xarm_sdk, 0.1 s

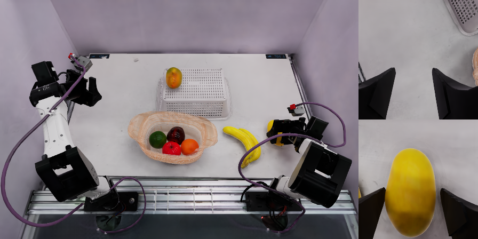R 278 -373 37, 78 21 -60, 17 -98 -13, 82. L 340 369 239, 73 -34 -59, -42 -91 1, 59. Camera -204 30 933, 52 2 -85, 0 -100 -2
right.set_servo_cartesian([278.4, -372.6, 36.6, -168.0, -52.5, 0.1])
right.set_gripper_position(834)
left.set_servo_cartesian([340.5, 368.7, 239.4, 179.4, -53.8, -24.2])
left.set_gripper_position(597)

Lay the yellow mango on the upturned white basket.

right.set_servo_cartesian([279.4, -373.4, 38.2, -167.7, -52.6, -0.3])
right.set_gripper_position(847)
left.set_servo_cartesian([340.3, 368.8, 239.1, 179.5, -53.7, -24.2])
